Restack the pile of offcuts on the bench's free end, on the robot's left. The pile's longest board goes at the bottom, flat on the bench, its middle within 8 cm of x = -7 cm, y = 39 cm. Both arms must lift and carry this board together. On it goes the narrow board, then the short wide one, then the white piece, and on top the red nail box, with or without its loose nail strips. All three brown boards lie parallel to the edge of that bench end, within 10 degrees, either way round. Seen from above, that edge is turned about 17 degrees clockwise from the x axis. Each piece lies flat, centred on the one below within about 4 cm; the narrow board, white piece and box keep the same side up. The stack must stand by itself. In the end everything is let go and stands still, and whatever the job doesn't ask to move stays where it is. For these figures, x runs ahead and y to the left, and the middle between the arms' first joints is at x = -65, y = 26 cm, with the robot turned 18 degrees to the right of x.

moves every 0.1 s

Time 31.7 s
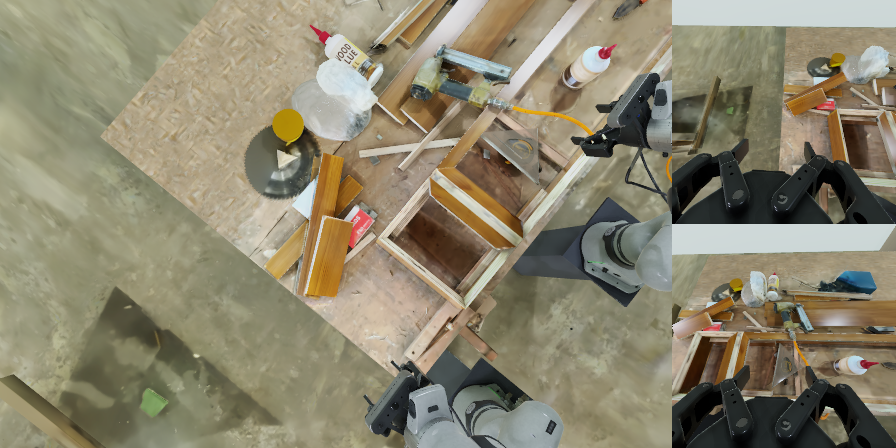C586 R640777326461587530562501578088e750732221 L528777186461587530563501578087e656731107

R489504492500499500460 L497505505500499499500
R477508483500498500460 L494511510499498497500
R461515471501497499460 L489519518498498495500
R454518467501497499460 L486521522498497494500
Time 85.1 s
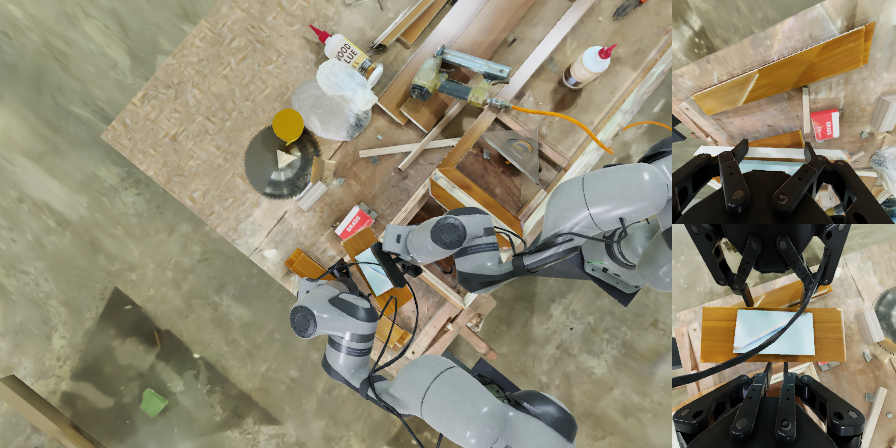C586 R541838249479597487445500584022e657721278 L520841235535591523445501583088e581713169

R461507469498487502500 L488509476502486498500
R462512469498487502500 L488514478502487499500
R463516469499488502500 L489517479501488499500
R465519470499489501500 L489521481501489499500
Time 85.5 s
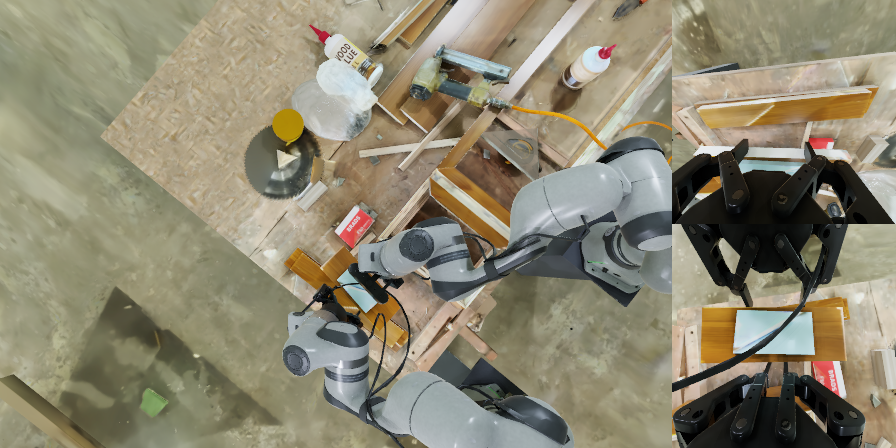C586 R529845239482597483430500572022e644732280 L512848221529591529429500570088e578713167

R465521469498489501500 L488523482502490498500
R468521472498490501500 L490523486502491498500
R472521474498492502500 L492523490502492499500
R482520483499496502500 L499522500502496499500
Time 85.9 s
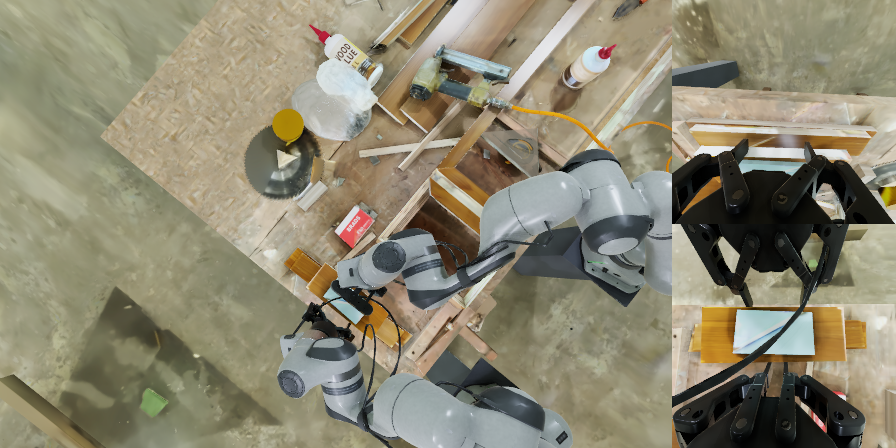C586 R519856232485597480421500562022e634745278 L505859211525591533420500561088e572717170

R489520488 L505523507
R492515491 L507518511
R492510490 L506513510
R492504490 L507507509
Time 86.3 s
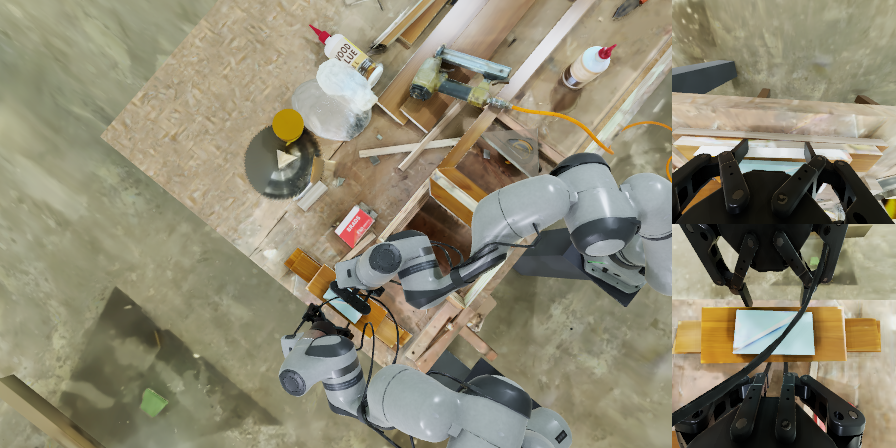C586 R519863232485597480421500561022e631749277 L505866211525591534420500560088e569720173

R493503490 L507506510
R492500490 L507503510
R492498490 L507501510
R493497490 L507499510
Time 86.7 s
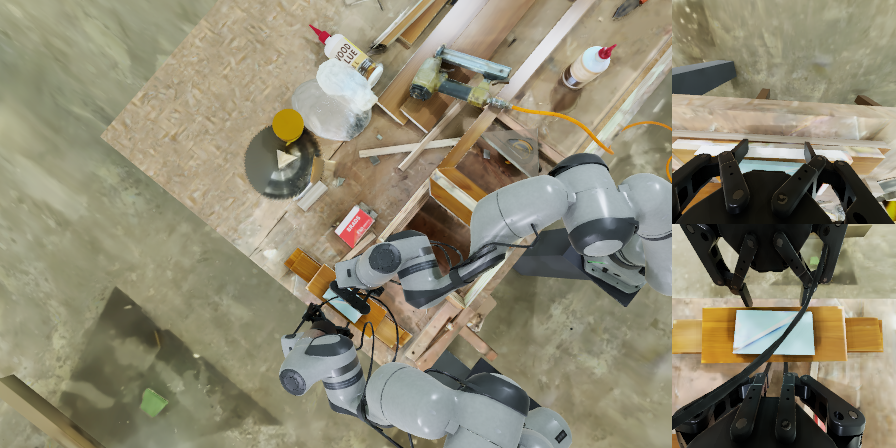C586 R519864232485597480421500561022e631750277 L505867211525591534420500560088e568721174

R493497490 L508499509
R493497490 L508499509
R493497490 L508499509
R493497490 L508499509
R493497490 L508499509
R493497490 L508499509
R493497490 L508499509
R493497490 L508499509
R493497490 L508499509
R493497490 L508499509
R499497497498500502540 L502499503
R504497504498500502540 L497499496
R507486507499500501540 L494489493
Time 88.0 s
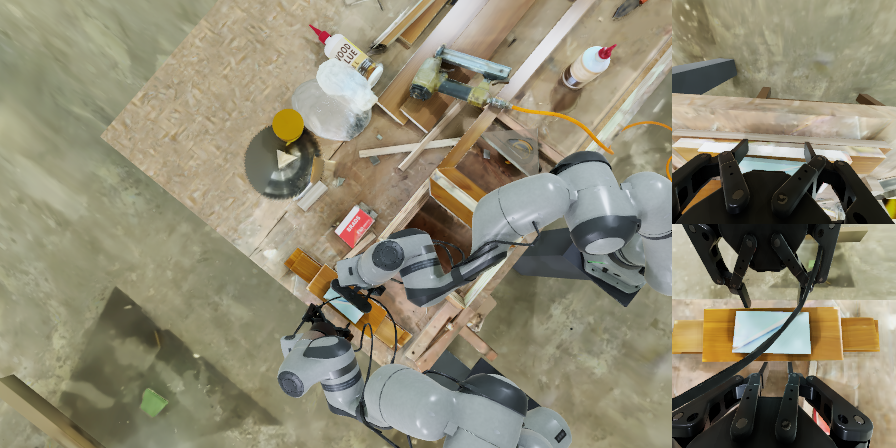C586 R519863233483596479421499562039e632749278 L504866210526590535420500560088e568721173

R510476510500499499540 L491481490
R501477528504500493540 L492467480
R494489548509500487535 L492461469
R484502562510500486526 L491458456
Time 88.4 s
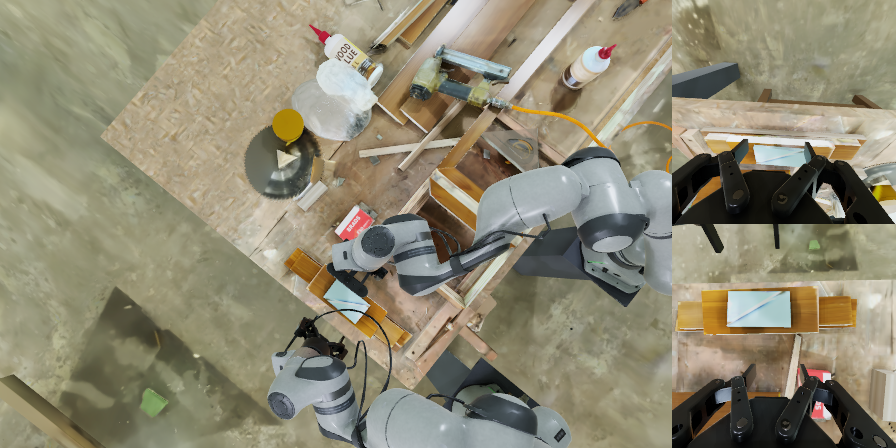C586 R519856249494599488422503562077e633748279 L500853200526590535420500560088e572715165

R481508560509500488516 L490459452
R485511551507500492507 L491467459
R487509542504499494500 L493473468
R494505519502499497500 L496488485
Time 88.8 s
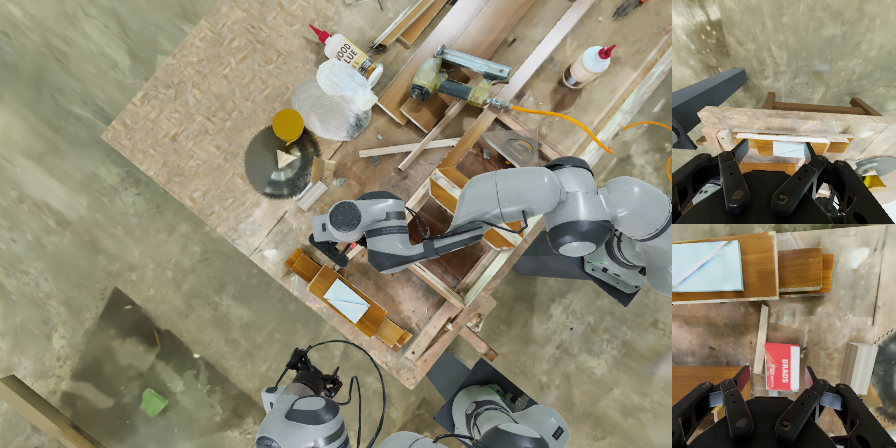C586 R514860269504600496422506563088e626761277 L497839185526590535420500560088e576711155

R497501504 L499497496
R500499495 L500502502
L499501501
R502501501 L498501500
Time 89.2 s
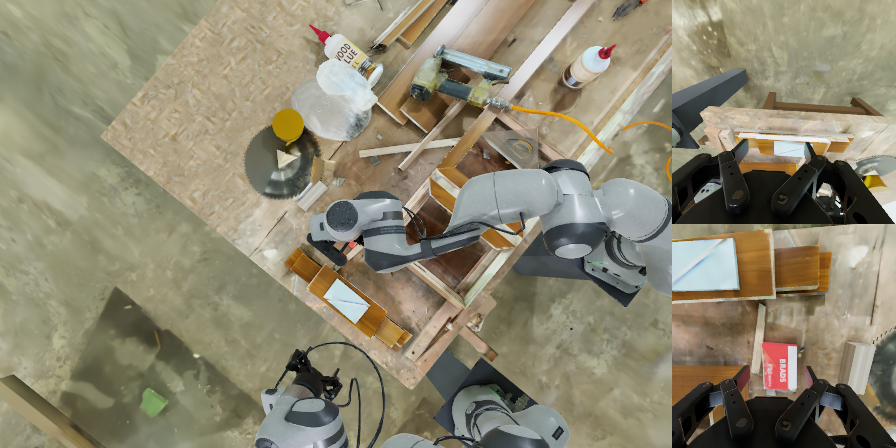C586 R513860269505600497422506563088e625763277 L497839184527590535421500561088e577711154

hold
hold
hold
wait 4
R499513499
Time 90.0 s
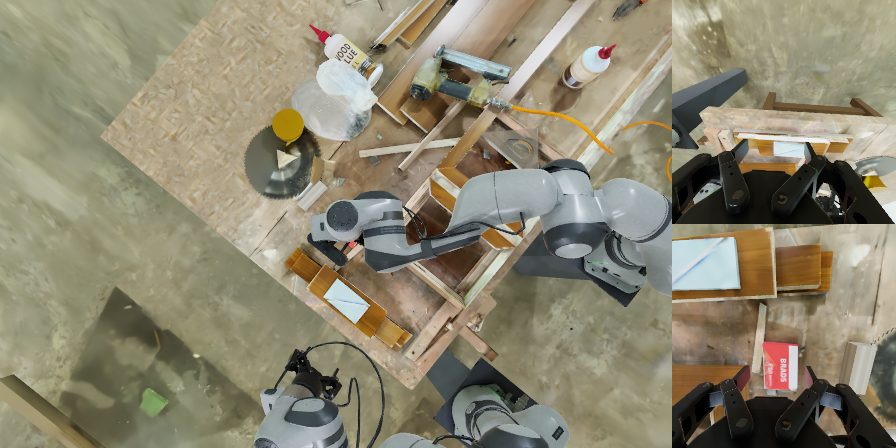C586 R513860269505600497422506563088e625764277 L497839184527590535420500560088e576711154

R499525498
R498532498499499500500
R498527499
R498518500
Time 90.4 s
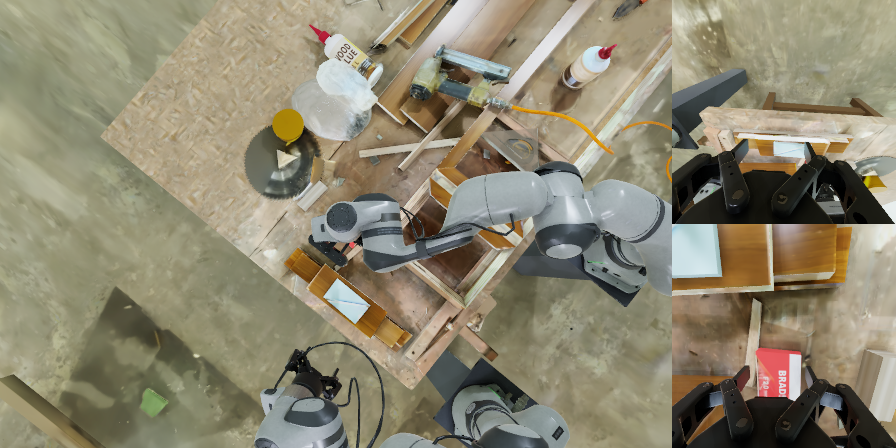C586 R514872268506600496422507562088e624769276 L497839184527590535420500561088e576711154

R499515499
R498509499
R498503501
R498499501
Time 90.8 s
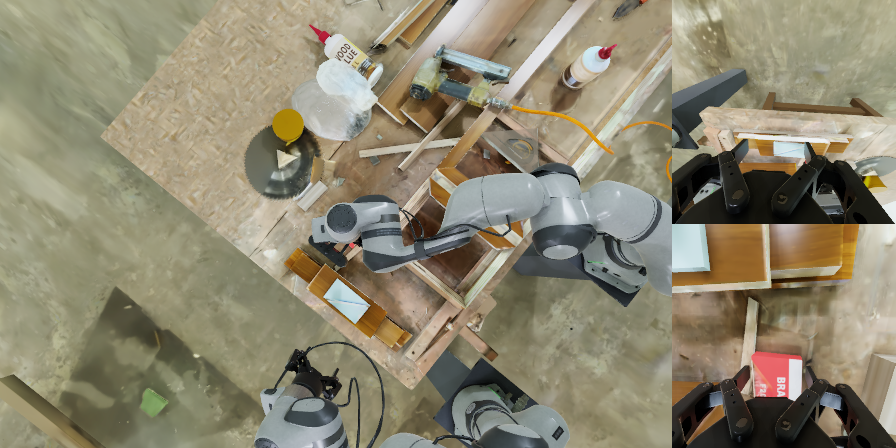C586 R513875268505600496422507562088e623771276 L497839184527590535420500561088e576711154

hold
hold
hold
hold
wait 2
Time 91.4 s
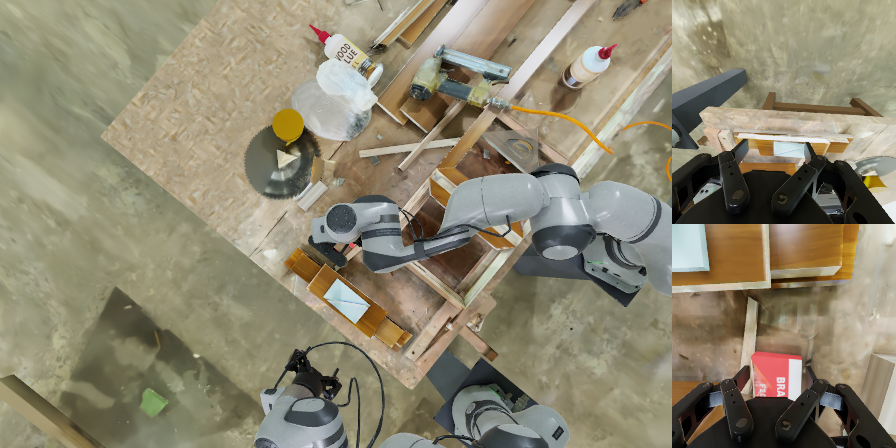C586 R513875268505600496422507562088e623771276 L497839184527590535420500561088e576711154

hold
hold
R500500500500500500460
R500500500500500500460
R500500500500500500460
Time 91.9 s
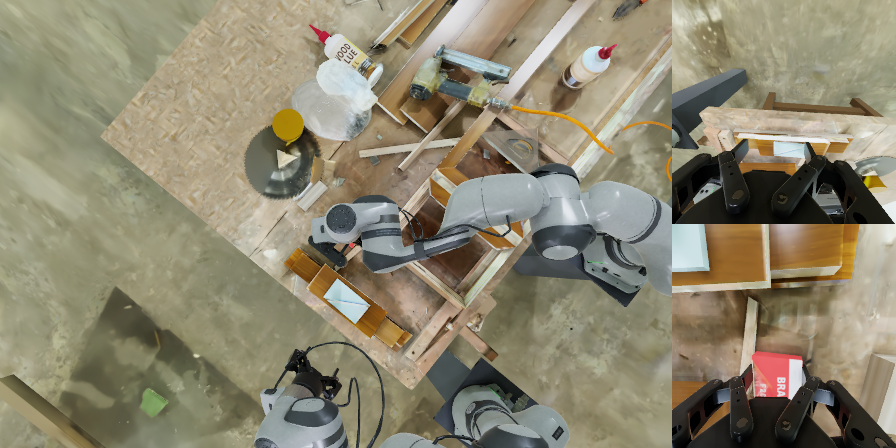C586 R513874268506600496422507562071e623771276 L497839184527590535420500561088e576711154

R500500500500500501460
R500501500500500501460
R500501500500500501460
R500490499500500500460
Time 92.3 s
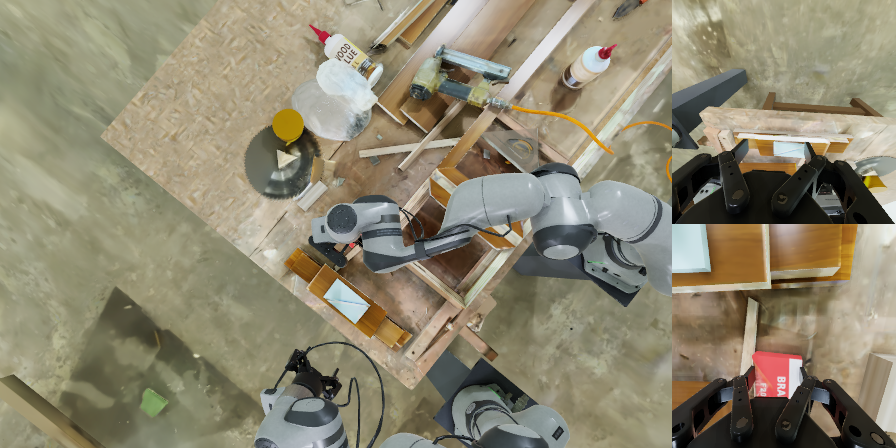C586 R513874268505600496422506562068e624770276 L497839184527590535420500561088e576711154

R499479498
R497467490
R496462482
R491463469500502499490
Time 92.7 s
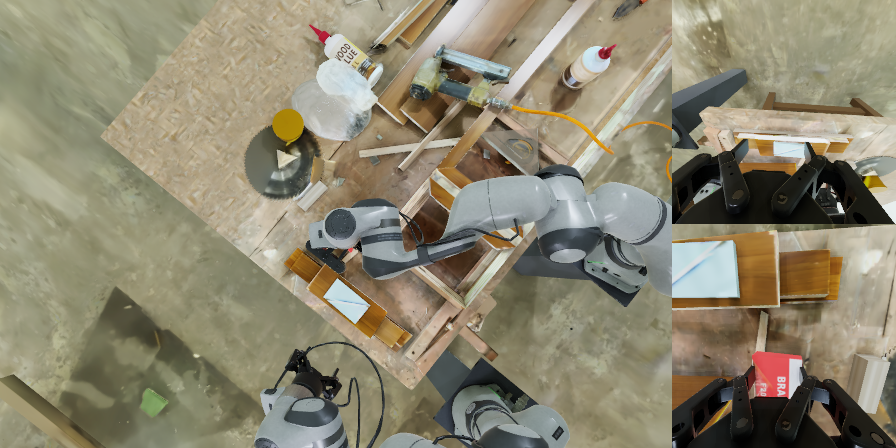C586 R511863263505600496422506562068e624767273 L497839184527590535420500561088e576711154

R488464463500503499490
R487470463500513500490
R488478467500523500490
R492490477500526500490
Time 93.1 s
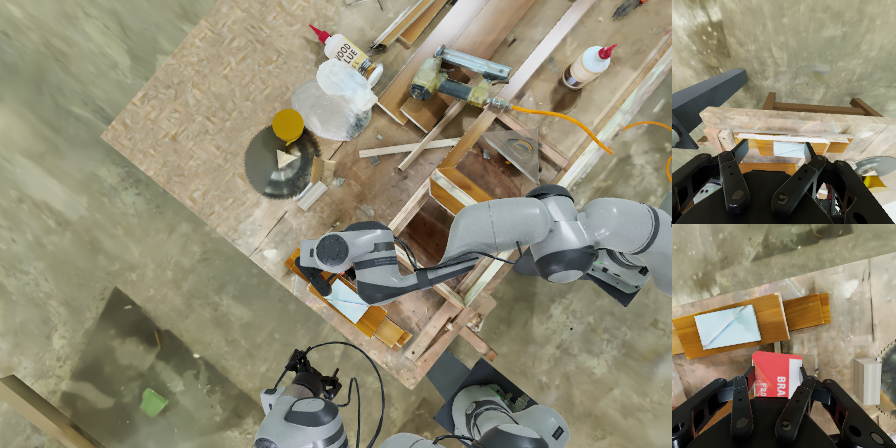C586 R506853248504600495439506579068e622771263 L497839184527590535420500561088e576711154

R495494481500527499490
R496495483499527500490
R496494483499527500490
R497495483500528500490
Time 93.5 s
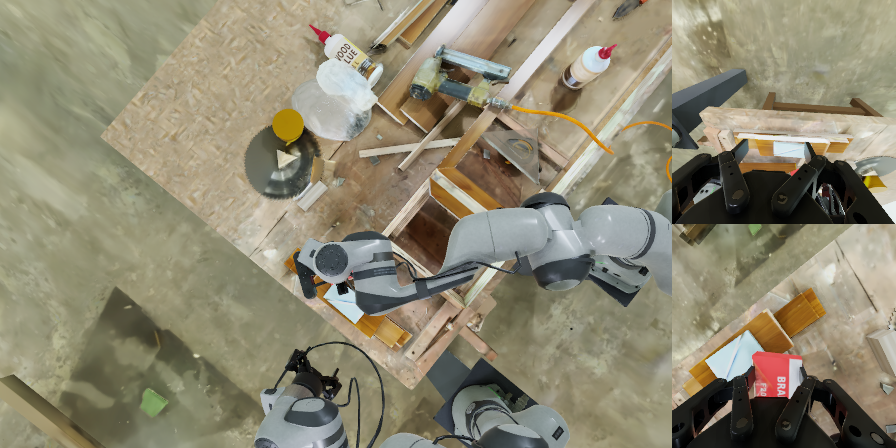C586 R505853241502600493477507597068e621773259 L497839184527590535420500561088e576711154

R499495482501528500490
R499495482500527500490
R500495483500527500490
R500495484500528500490
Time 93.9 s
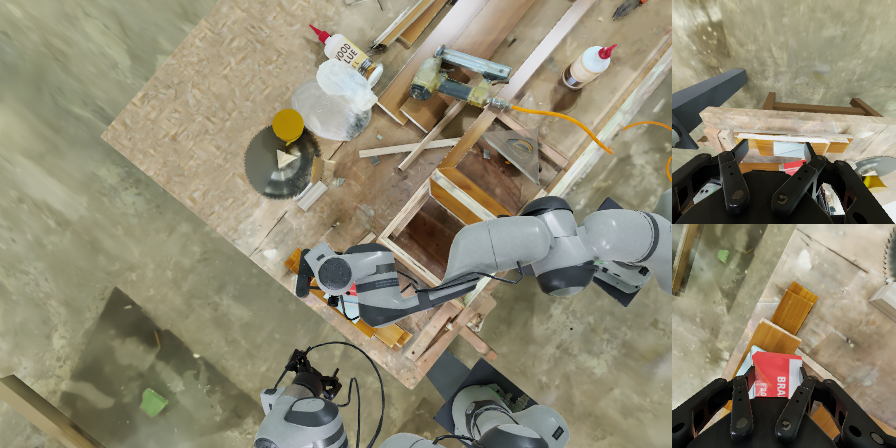C586 R504853233499600494519506598068e622770257 L497839184527590535420500561088e576711154

R501495482500528500490
R502495482500527500490
R502495483500527500490
R502502487500519500490
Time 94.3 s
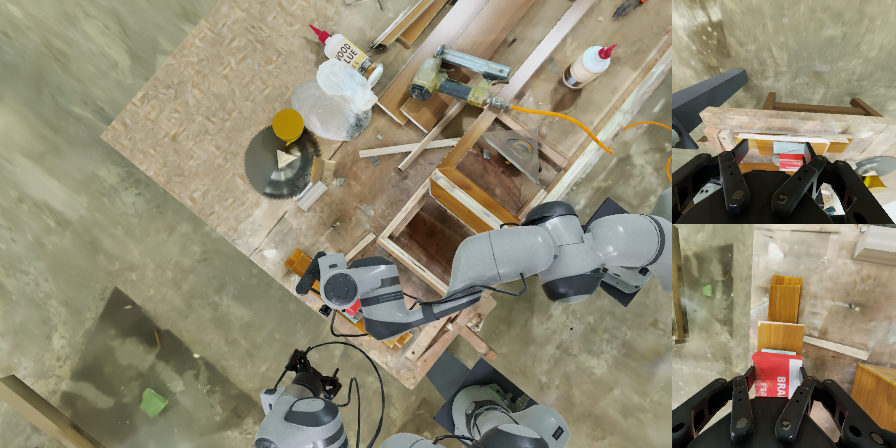C586 R505854226497600495555506583068e623767254 L497839184527590535420500561088e576711154

R501509492500510500490
R500512499500505500490
R499509500
R499503499
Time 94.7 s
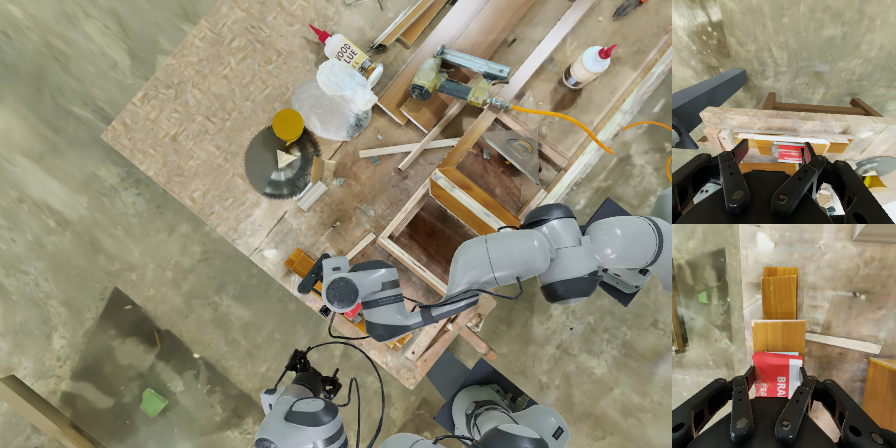C586 R505859225497600495561506579068e623768253 L497839184527590535420500561088e576711154

R499501498
hold
hold
hold
hold
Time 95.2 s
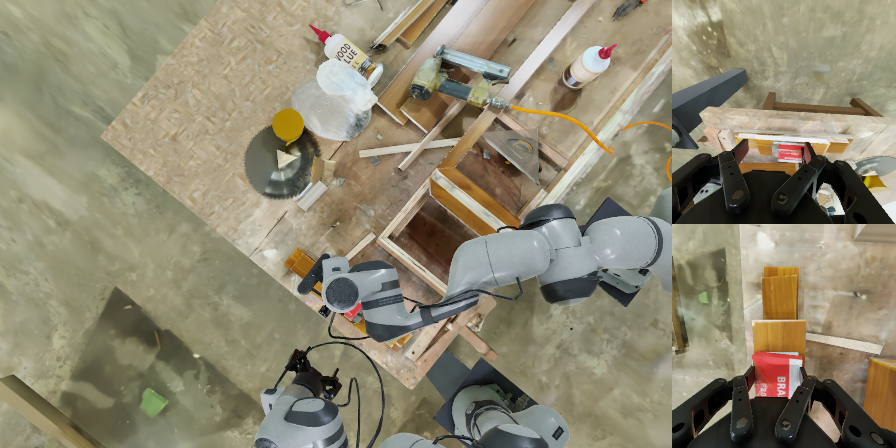C586 R505859225497600495561506579068e623769253 L497839184527590535420500561088e576711154

R500499499499500500520
R500499499499500500520
R503484501500500500520
R505468503500500500513
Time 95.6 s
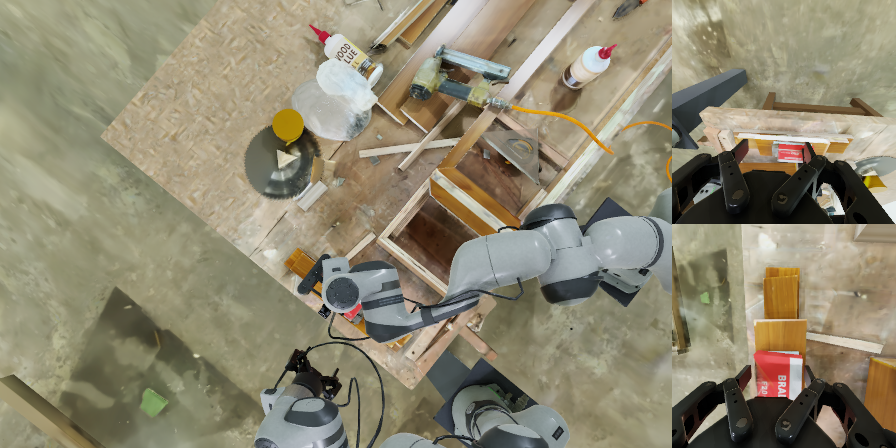C586 R505856225496600495561507579086e624765253 L497839184527590535420500561088e576711154

R521454508
R535453513
R547456517
R551457517
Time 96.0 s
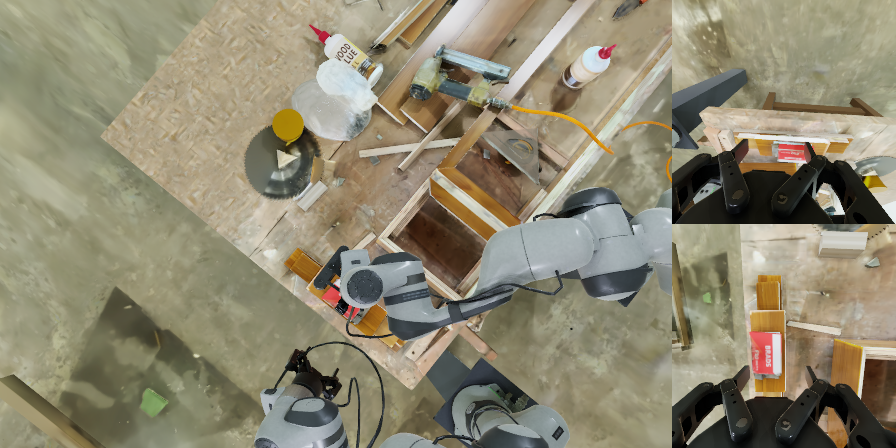C586 R518836230497600495561506579088e634741258 L497839184527590535420500561088e576711154

R546465514
R538471511
R520487505
R507498502
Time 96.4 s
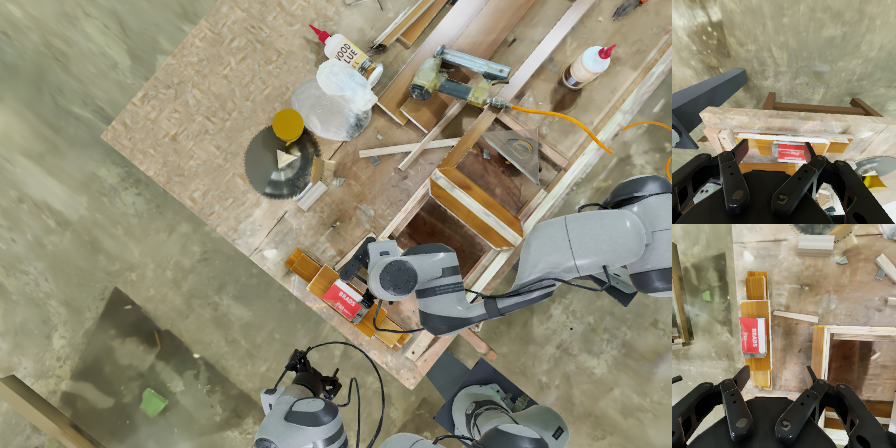C586 R530826234496600495561506579088e646726261 L497839184527590535420500561088e576711154

R500503499
hold
R501497500
R502498501
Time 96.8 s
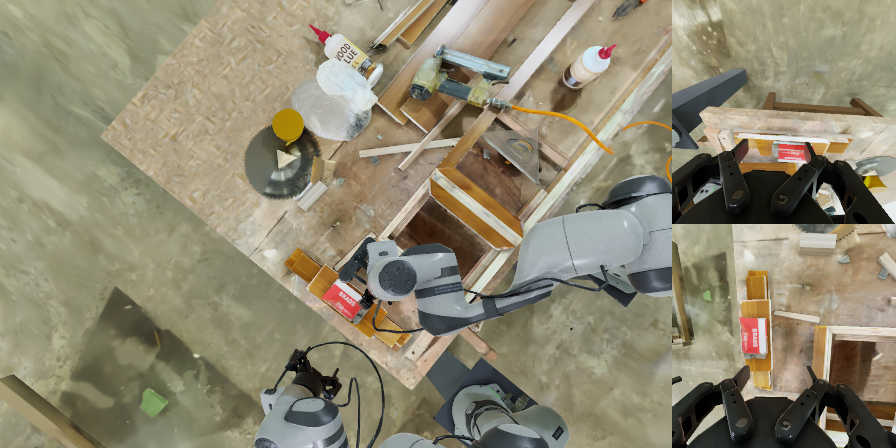C586 R530827234496600494561507579088e646727261 L497839184527590535420500561088e576711154

hold
hold
hold
hold
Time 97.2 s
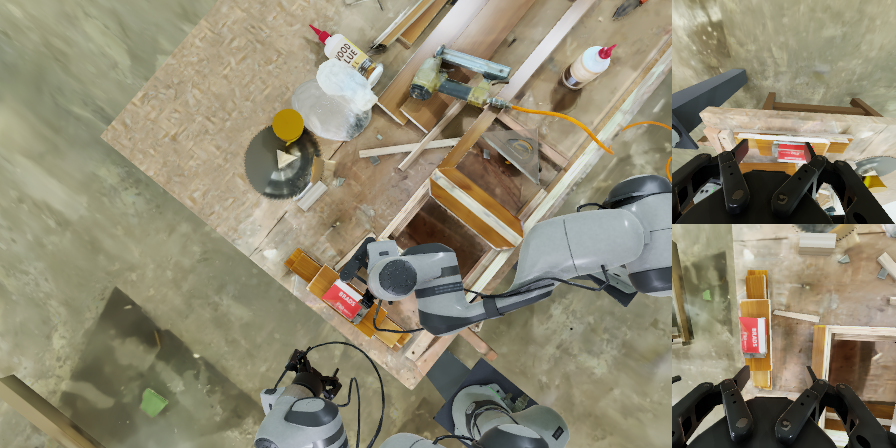C586 R530827234497600494561507579088e646726261 L497839184527590535420500561088e576711154

hold
hold
hold
hold
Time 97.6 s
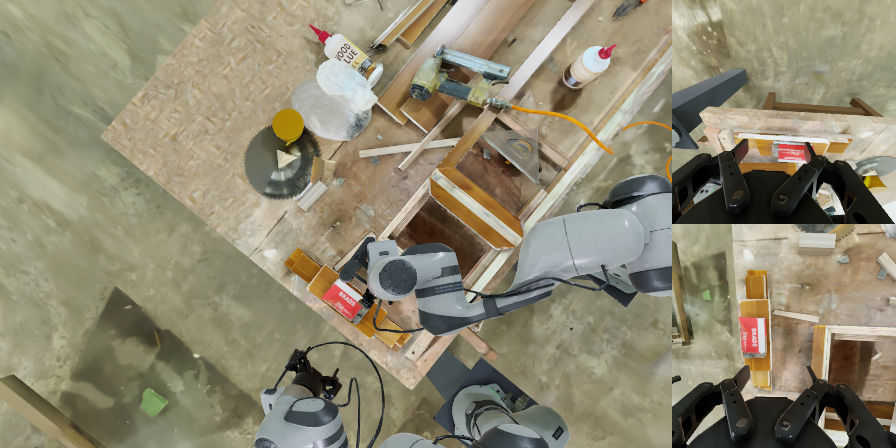C586 R530827234497600494561506579088e646726261 L497839184527590535420500561088e576711154

hold
hold
hold
hold
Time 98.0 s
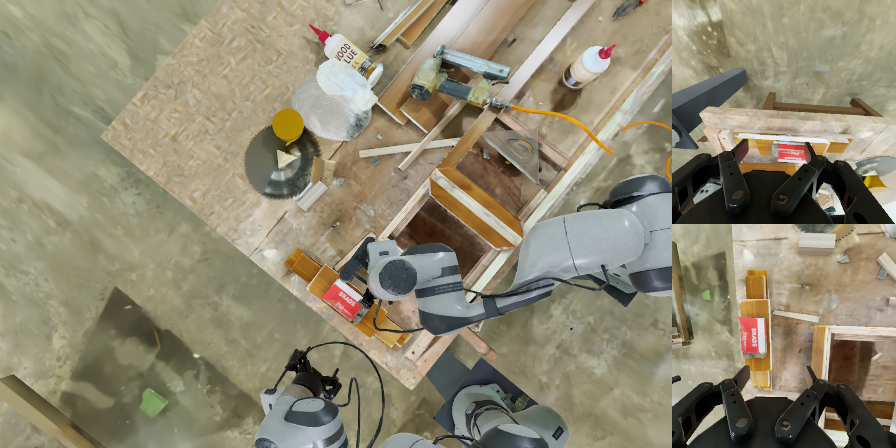C586 R530827234497600494561506579088e646726261 L497839184527590535420500561088e576711154

hold
hold
hold
hold
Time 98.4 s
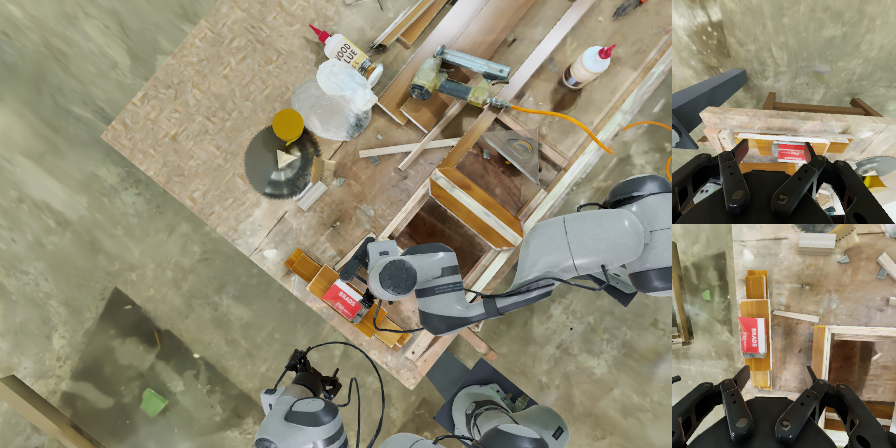C586 R530827234497600494561506579088e646726261 L497839184527590535420500561088e576711154

done
